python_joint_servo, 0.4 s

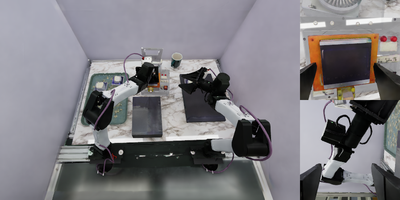R joints 0 77 41 37 -57 91, 331 -140 281, 54 84 -1, -2 0 -100, 76. L joints -35 107 80 -3 -19 -23, 462 38 160, 85 -19 -49, -12 -98 17, 88. Camera -111 45 851, 49 -1 -87, -1 -100 0
right.servo_j([0.000, 1.353, 0.712, 0.648, -0.993, 1.592])
right.gripper.move(0.076)
left.servo_j([-0.610, 1.875, 1.389, -0.046, -0.324, -0.397])
left.gripper.move(0.088)

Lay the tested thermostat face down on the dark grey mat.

left.servo_j([-0.608, 1.916, 1.385, -0.018, -0.319, -0.404])
